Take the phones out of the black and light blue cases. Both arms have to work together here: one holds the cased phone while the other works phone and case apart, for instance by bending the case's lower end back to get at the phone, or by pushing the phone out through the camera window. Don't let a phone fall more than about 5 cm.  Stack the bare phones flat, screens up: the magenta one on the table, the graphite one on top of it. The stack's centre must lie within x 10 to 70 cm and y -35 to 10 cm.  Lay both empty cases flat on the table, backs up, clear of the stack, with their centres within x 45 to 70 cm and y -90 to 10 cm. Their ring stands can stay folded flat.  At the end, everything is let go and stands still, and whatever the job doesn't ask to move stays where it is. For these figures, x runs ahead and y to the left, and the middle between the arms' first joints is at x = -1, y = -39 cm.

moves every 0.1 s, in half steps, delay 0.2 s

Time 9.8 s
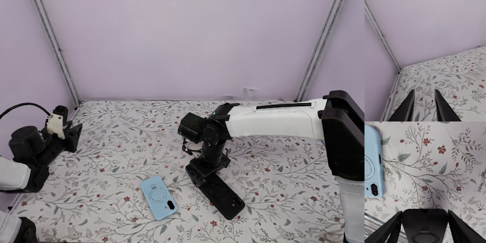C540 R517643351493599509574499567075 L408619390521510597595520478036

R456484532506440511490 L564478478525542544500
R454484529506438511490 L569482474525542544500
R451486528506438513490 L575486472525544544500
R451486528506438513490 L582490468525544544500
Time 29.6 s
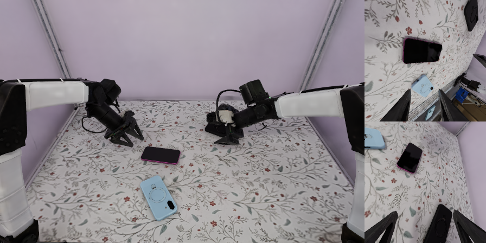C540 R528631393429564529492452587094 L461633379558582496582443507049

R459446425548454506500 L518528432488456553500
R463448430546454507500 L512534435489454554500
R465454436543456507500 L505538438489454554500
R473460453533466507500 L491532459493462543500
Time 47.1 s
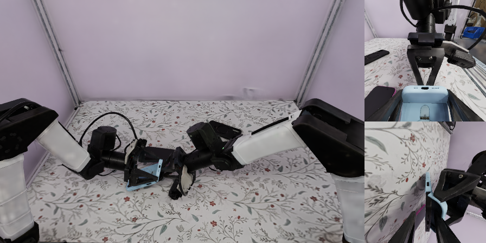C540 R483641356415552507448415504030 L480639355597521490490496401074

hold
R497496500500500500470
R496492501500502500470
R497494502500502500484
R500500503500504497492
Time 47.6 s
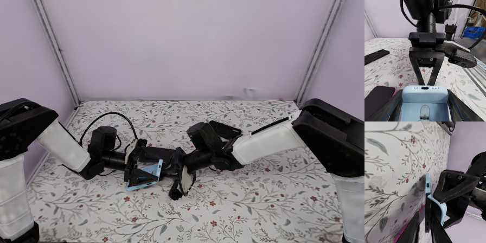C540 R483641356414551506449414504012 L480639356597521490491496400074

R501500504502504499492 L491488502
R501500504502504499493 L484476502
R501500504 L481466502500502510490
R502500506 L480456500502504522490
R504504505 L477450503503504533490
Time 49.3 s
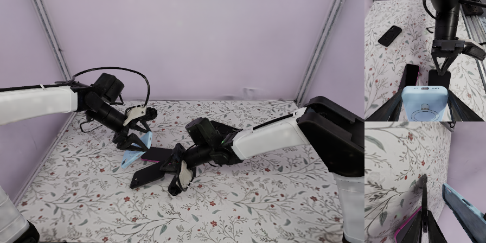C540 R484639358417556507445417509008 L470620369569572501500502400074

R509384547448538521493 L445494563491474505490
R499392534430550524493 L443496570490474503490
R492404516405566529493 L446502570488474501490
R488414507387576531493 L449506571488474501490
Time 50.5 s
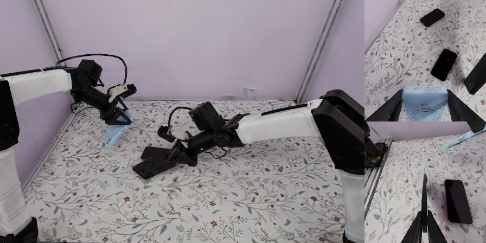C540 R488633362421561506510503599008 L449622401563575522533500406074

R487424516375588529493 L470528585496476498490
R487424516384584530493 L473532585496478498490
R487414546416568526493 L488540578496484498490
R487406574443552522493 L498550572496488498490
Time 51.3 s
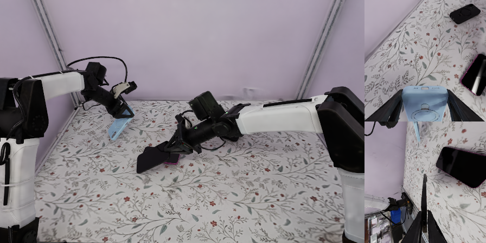C540 R487627366421562507561576522008 L444633425558575531549498413074

R501486588467536493493 L543572525
R505486565476530496493 L532558515
R506498556484522500493 L517552509
R506508549492516503493 L507544505
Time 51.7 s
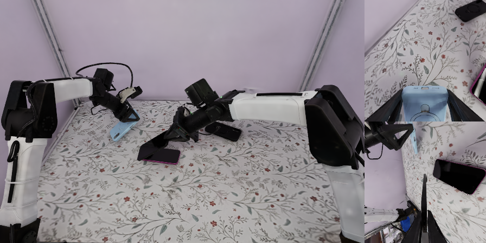C540 R486624377425565509565576502008 L448641429558575532550498413074

R500512551498514507493 L505542503
R498506552502512509493 L504546499
R496494549506510511493 L505548493493500501490
R492482545510506513493 L504546489493500501490
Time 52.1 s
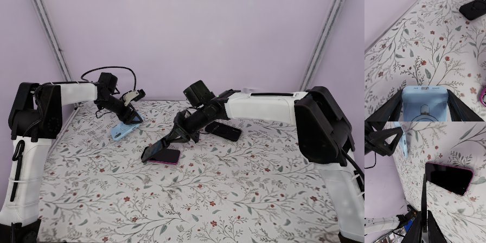C540 R488631380430571507570571488008 L450647432558574533550499414074

R491484540511506514493 L503544488493500501490
R491490540510506513493 L502542486493500501490
R493494539510506513493 L502540486491500502490
R494500538509506511493 L502542486491500502490
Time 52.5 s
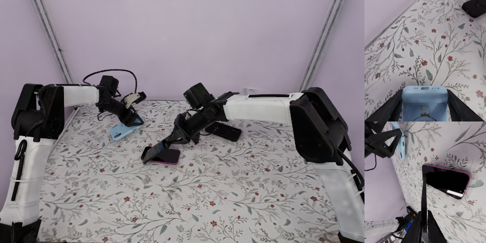C540 R488633382430571508569571487008 L451650432558574534550500414074

R497502535509506511493 L500540484491500502490
R499502531507506509493 L502536483490500500490
R501500530506506508493 L502532483490500500490
R502498529505506506493 L502528483490500500490
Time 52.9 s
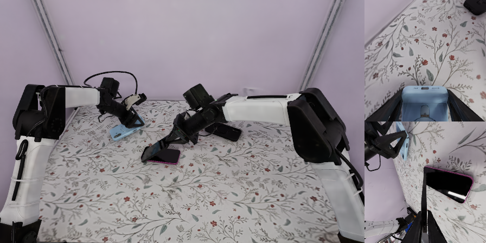C540 R486634383428569509568572488008 L451652433558574534551500414074

R504498528505506506493 L502528483490500500490
R504498528505506506493 L502526483490500500490
R504498528505506506493 L502526483490500500490
R503496526504504505493 L502520486491500502490
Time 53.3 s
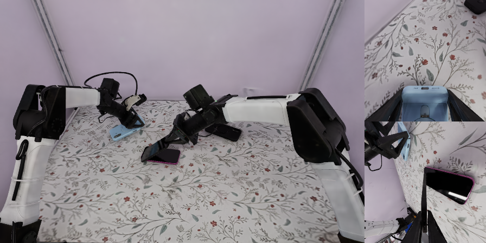C540 R486634383428569509568573488008 L451653433558574534551500414074

R500496520504504505492 L501510489
R499494511 L501502492
R497494502 L501500494
R496494498 L499498496
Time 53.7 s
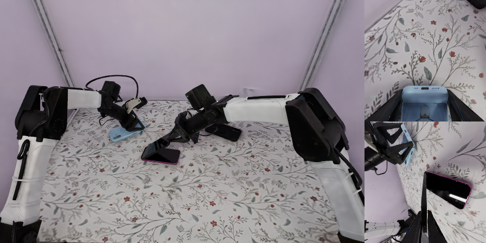C540 R487634386427567512566574488008 L451656431558575532551498414074

R496494498
R496494498
R496494498 L498496501
R496494498 L500494503
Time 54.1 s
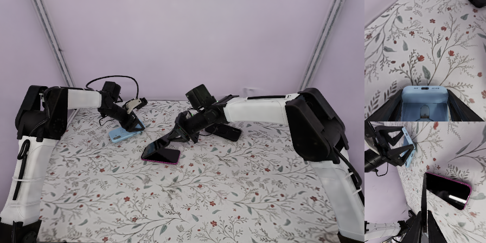C540 R487634387427567513566574487008 L451656430558576531551497414074

R496494498 L500494503
R496494498 L500494503
R496494498 L500494503
R496494498 L500494503
R497494500 L500494503
R497496500 L500494503
R500496500 L500494503
R499496498 L500494503
R500496500 L500496503
L500496503
R500496500500498500540 L500496503502500499521
R499496498500498500540 L500496503502500499521
R499498498500498500536 L500496503502500499520
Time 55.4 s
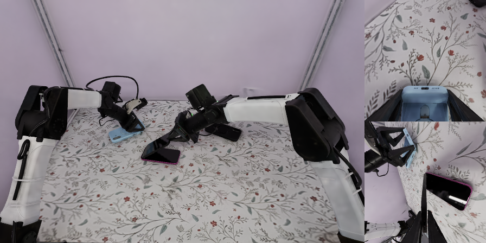C540 R487634387427567513566575487011 L451656430557576530551496414074

L500496503
L500496503
L500496503
L500496503
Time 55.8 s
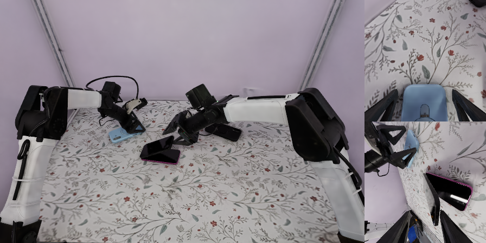C540 R487634387426566513565575488049 L451656430557576530551496414094

L500496503
R510516497 L494486499
R519532495 L489474496
R525552493 L479452489
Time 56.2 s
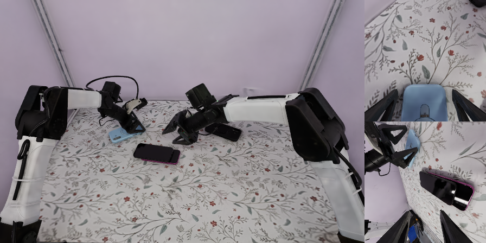C540 R487633387426566513565575488049 L451656430557576530551496414094

R534570491 L468430479
R535566496 L465422479
R532558502 L465426482
R532544505 L471440479
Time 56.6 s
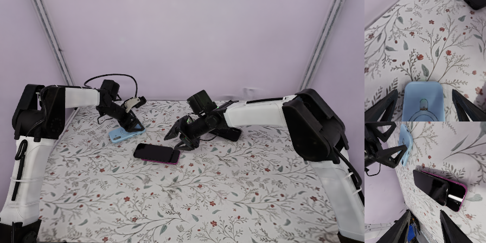C540 R489640385427567511566574488049 L449652429557576531551496414094

R532536505 L477454475
R541526501 L479456473497506500500
R550516499 L479448476
R563484496 L480444480
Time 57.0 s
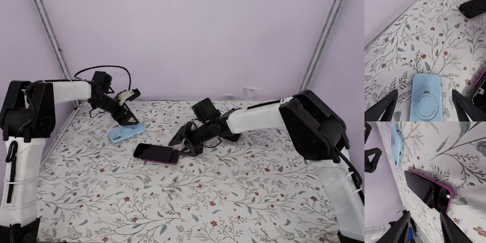C540 R492646385426567511566575488049 L446644428557576532552497415094

R571450493 L482442484
R566418494505502503500 L486446488502504496500
R549422494507500505500 L491454492503504498500
R538436490 L493458495505504496500
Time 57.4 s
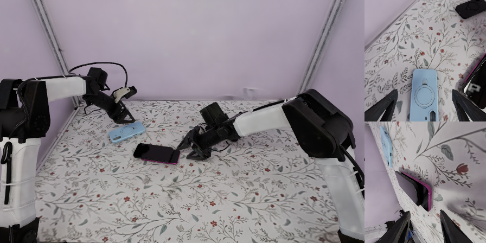C540 R500649384427568511567573487049 L443639425556577531552496415094

R533464484 L495460497505506496500
R535480480492500493500 L496458498505506496500
R535478483492502493500 L496458498505504496500
R533470487493502495500 L496460498505504496500
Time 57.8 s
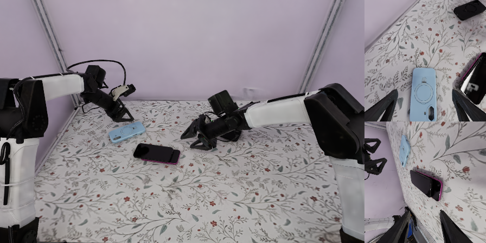C540 R503637385424564514563577491049 L442637425556577530552495415094

R530468489 L495466497505504496500
R527468492 L496466498505504496500
R525468493 L497464500505504496500
R522466495 L497462500506504498500
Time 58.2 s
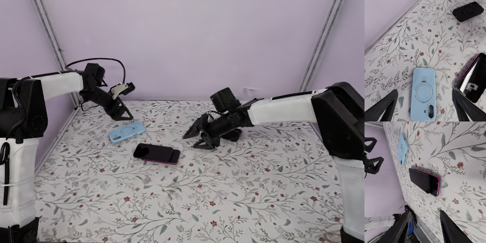C540 R505636383426566512565575489049 L442635424556577530552495415094

R520464497 L496462501506504498500
R517466499 L496466498506504498500
R514470499 L497470500506504498500
R513474500 L497470500506504498500
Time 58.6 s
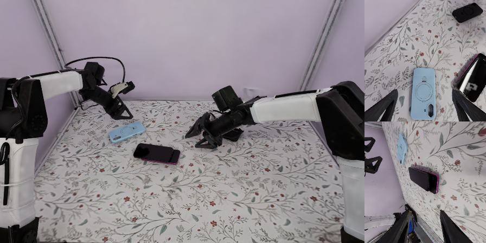C540 R507634383427567511566574488049 L442634424556577530552495415094

R513476500 L497472500506504498500
R513476500 L497472500506504498500
R513476500 L496472501506504498500
R511478501 L498478501505502496500
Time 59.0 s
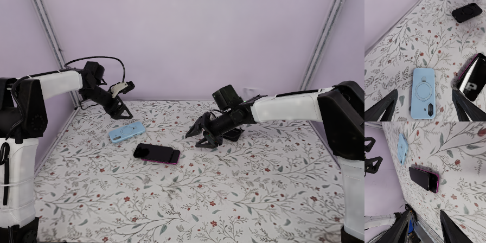C540 R507633382427567511566574488049 L442633424556577530552495415094

R507484499 L498490501
R503498498
R500508497 L502510499
R500510497 L502510499
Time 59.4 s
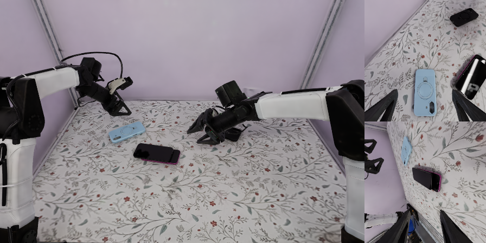C540 R509629383426566513565575488049 L441629425558575532551497414094

R500510497 L502510499
R499508498 L502510499
R500508500 L502510499
R500508500 L500510500
R500508500 L502510499
R500508500 L500510500
R500508500 L500510500
R500508500 L500510500
R500508500 L502510499
R500508500 L500508500
R500508500 L500506500
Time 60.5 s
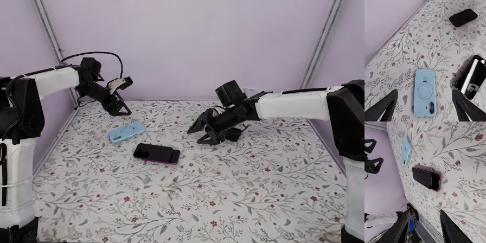C540 R509629383426566513565575488049 L441629425558575531550497414094

R500508500
R500506500
R500506500 L500504500
R500506500 L504506482499510506460
R500506500 L507508464497518510460
